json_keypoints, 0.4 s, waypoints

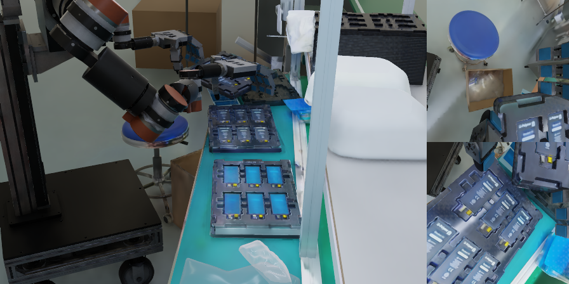R 588 -194 87, -8 2 -100, -97 21 8, 129, tips -102 -35 149, -151 -184 137, -128 -210 131, -100 -228 128. L 523 161 81, 4 1 -100, 70 71 4, 91, tips -102 49 144, -126 158 144, -98 175 142, -66 184 139. Base. Camera -156 -1879 872, 33 82 -47, 93 -37 0
{"right": {"points": [597.3, -195.5, 206.4, 660.7, -209.3, 80.9, 515.3, -177.8, 92.7], "thumb": [-101.7, -35.5, 149.1], "index": [-151.1, -183.8, 137.1], "middle": [-128.2, -209.9, 130.7], "ring": [-99.5, -228.2, 128.2]}, "left": {"points": [518.1, 159.4, 201.2, 562.1, 200.5, 83.5, 483.9, 121.6, 79.2], "thumb": [-102.1, 48.7, 143.6], "index": [-126.3, 157.9, 143.8], "middle": [-98.5, 175.0, 142.4], "ring": [-66.1, 183.6, 139.5]}, "base": [0.0, 0.0, 0.000]}

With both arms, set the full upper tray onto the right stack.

{"right": {"points": [596.9, -195.6, 206.6, 661.8, -209.8, 80.9, 513.2, -177.7, 93.1], "index": [-151.8, -184.7, 136.7], "middle": [-128.0, -209.6, 130.9]}, "left": {"points": [517.9, 159.4, 201.7, 561.8, 200.2, 83.9, 483.8, 121.5, 79.7], "thumb": [-101.4, 49.5, 143.3], "index": [-126.6, 158.5, 143.8], "middle": [-98.4, 174.9, 142.4], "ring": [-65.8, 183.1, 139.4]}, "base": [-1.9, -19.6, -0.040]}
